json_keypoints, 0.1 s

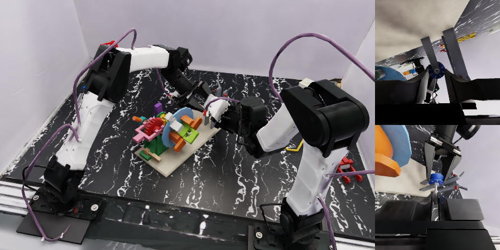R 360 -81 99, 70 67 -24, 60 -38 70, 11. L 395 -34 96, -16 -73 -67, 81 -48 33, 43. Camera -351 -97 716, 71 13 -69, 18 -98 0
{"right": {"points": [276.1, -161.5, 127.8, 350.7, -74.8, 88.1, 369.6, -86.8, 110.0]}, "left": {"points": [413.9, 53.7, 175.7, 421.1, -48.7, 106.0, 369.5, -18.5, 85.1]}}

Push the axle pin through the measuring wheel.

{"right": {"points": [282.1, -153.7, 129.1, 359.6, -68.6, 93.6, 371.7, -76.2, 107.6]}, "left": {"points": [413.9, 53.7, 175.6, 403.4, -38.4, 98.7, 387.1, -28.8, 92.1]}}
